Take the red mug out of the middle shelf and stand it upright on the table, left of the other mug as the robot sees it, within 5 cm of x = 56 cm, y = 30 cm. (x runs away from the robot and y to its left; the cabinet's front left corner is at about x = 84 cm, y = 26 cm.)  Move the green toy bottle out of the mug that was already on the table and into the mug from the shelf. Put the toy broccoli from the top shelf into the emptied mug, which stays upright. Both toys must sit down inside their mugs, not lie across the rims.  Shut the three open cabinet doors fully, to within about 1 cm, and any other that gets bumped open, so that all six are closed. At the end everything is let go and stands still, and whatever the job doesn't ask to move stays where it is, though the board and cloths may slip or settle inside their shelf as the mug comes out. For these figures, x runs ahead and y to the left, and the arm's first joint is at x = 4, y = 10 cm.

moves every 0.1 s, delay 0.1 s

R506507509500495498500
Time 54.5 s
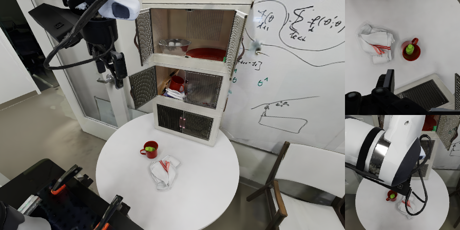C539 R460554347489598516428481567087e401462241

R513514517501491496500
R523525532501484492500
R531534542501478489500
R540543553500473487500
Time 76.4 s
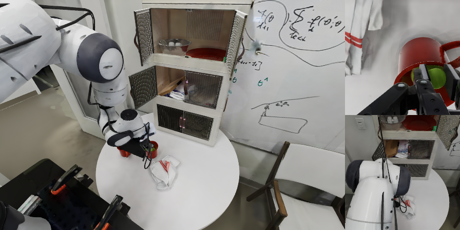C539 R466686392510597523409500541022e450528338

hold
R499490497
R498481495
R496467491
R493453487
R490435482
R486422478
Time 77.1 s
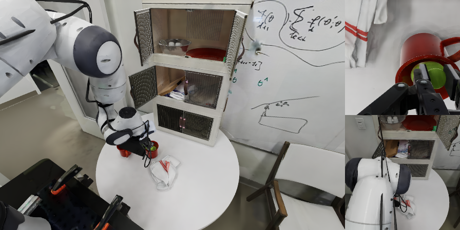C539 R467679391512596524409501541022e448521337

R468423482495502504490
R450428488491504507490
R429450500486506509490
R415468512484507510490
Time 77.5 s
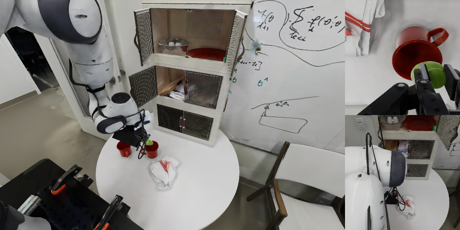C539 R458662390509598518410500544022e436505336

R413483518484507509490
R419493521484508509490
R438500517486507507490
R456503515487506507490
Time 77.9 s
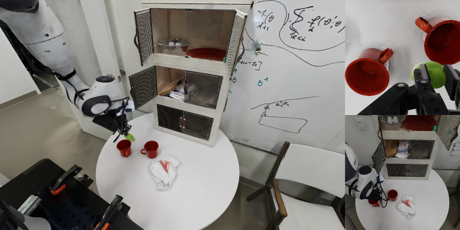C539 R431656397501600504413499549022e410499337

R475506510490504505490
R486507506492503504490
R494507502494502502490
R497506498495501502490
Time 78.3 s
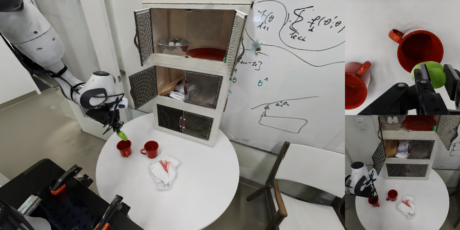C539 R424657400497600497415499553022e403500337

R497505497496500501490
R497504496496500501490
R497503496496500501490
R497502496497499501490
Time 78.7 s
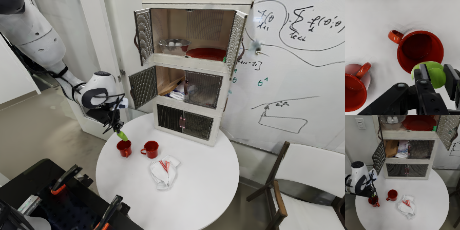C539 R424657400497600496416500554022e402501338

R498502498
R499501498
hold
hold
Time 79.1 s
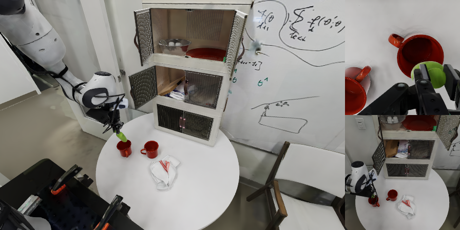C539 R424658399497600494415500553022e402502338

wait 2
R499512500
R499523500
R498538500
R497549501
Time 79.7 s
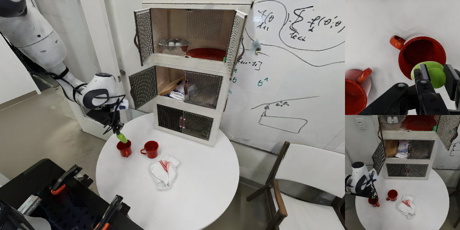C539 R424660399497600493415501553022e402504339

R497552503
R499551505502502501490
R500541506503502501490
R500532508504502502490
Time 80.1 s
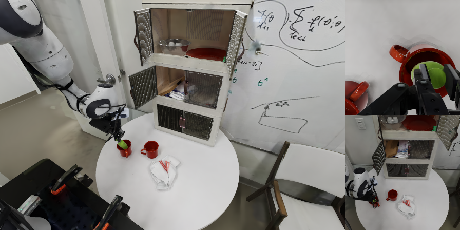C539 R423676396498599490414503552022e403515343

R499524509504502502490
R498519509504502502490
R498512508504502502490
R497508507504502502490
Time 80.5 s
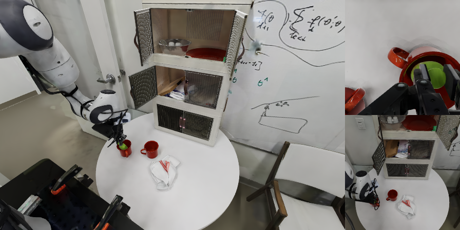C539 R424682397498600490415503552022e404521345

R497504506504502502490
R498502506504502502490
R498502505503502501490
R498502505503502501490
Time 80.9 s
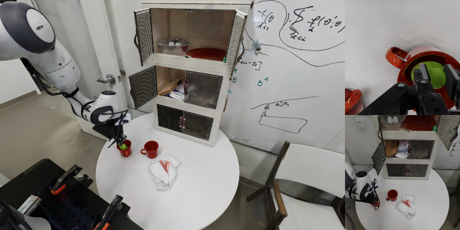C539 R423682398497600491415502553022e404522345

R498502503503501501490
R499502502
R500501500501499501522
R500501499500499501522
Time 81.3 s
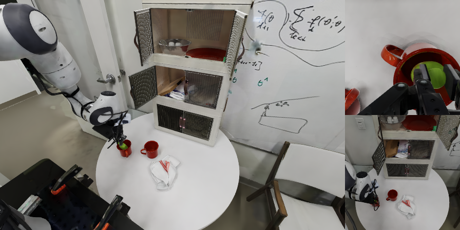C539 R423683399496600494416500554022e405522346

R500501499500499500522
R500500499500499500514
hold
hold
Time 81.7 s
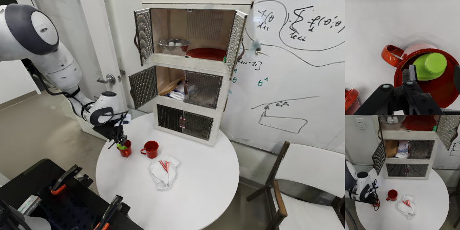C539 R423683399496600494415500553044e406522346

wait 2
R500488500
R500478500
R502461504502506498465
R504447507504511495465
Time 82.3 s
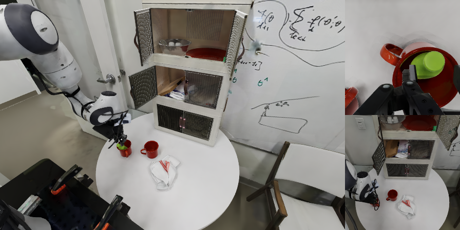C539 R423681400496600495416499554041e405520345

R508443512507522491460
R509445515509529488470
R510451517511534487480
R511457517512536486490
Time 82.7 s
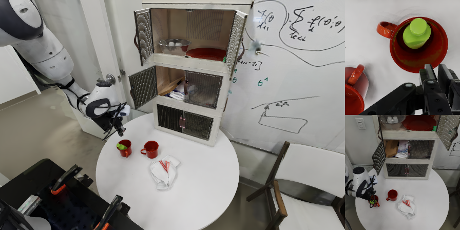C539 R426667408505600505431500572001e398513342

R513460519512537486500
R515462521512538485500
R517463524513538485500
R518466525513538485500
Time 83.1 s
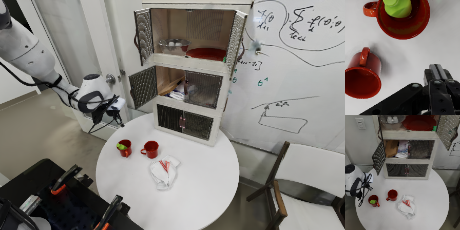C539 R430657415519597513457497590000e386512338

R520469526513538485500
R521470529513538485500
R523470532514538485500
R524470534514538484500
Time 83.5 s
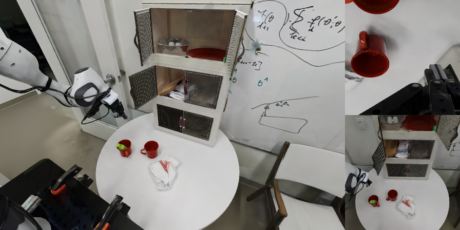C539 R436647423539591514497486599000e369521332

R526471535514538484500
R528470535513538483500
R530470535513538483500
R532469535513537483500
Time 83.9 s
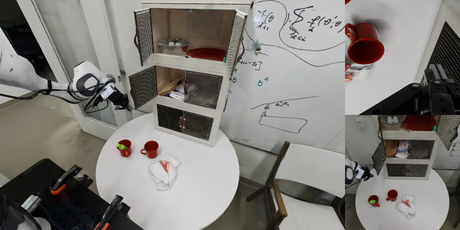C539 R442639430552585509528473592000e363532330

R533468534513537483500
R535468534514537484500e541528526
R539475519508519484500e527514518
R542480504501501484500
